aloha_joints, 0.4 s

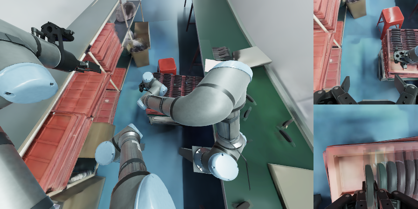R joints -37 -128 -97 -42 85 -32, 512 126 217, 9 -1 -100, 99 -9 9, 17. L joints -45 -54 -109 -85 71 42, 376 372 679, 47 1 -88, 0 -100 -2, 88. Camera 76 4 1009, 39 8 -92, 9 -99 -5
[-0.779, -0.946, -1.909, -1.487, 1.242, 0.726, 1.00, -0.639, -2.231, -1.695, -0.736, 1.492, -0.551, 0.19]

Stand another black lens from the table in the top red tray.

[-0.779, -0.946, -1.909, -1.487, 1.242, 0.726, 1.00, -0.647, -2.256, -1.691, -0.716, 1.492, -0.559, 0.36]
